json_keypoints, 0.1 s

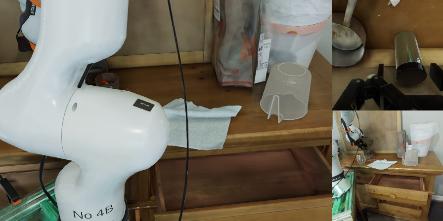R 248 593 81, 27 36 -89, -81 59 -1, 70. Camera -187 -390 604, 54 60 -58, 74 -67 0
{"arm": {"points": [215.6, 550.4, 188.0, 284.4, 567.0, 81.2, 211.7, 619.7, 80.2]}}

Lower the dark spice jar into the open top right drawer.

{"arm": {"points": [218.0, 558.6, 181.9, 285.6, 577.3, 74.6, 212.0, 629.7, 75.4]}}
